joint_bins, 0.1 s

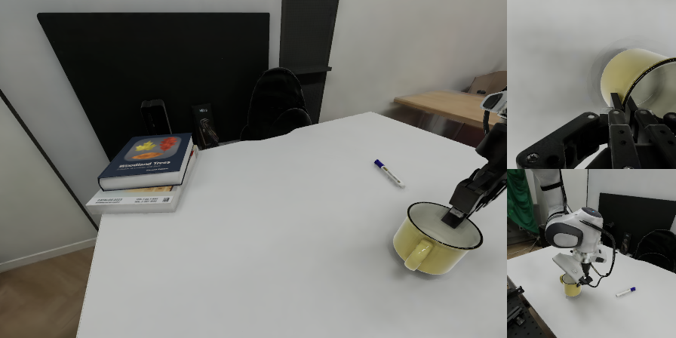R joints 13 7 -6 -158 44 163 -36, 371 38 96, 1 20 -98, 0 98 20, 8. Camera 298 447 377, 75 -33 -58, -42 -91 -2

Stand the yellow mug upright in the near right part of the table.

128 128 128 128 128 128 128 1
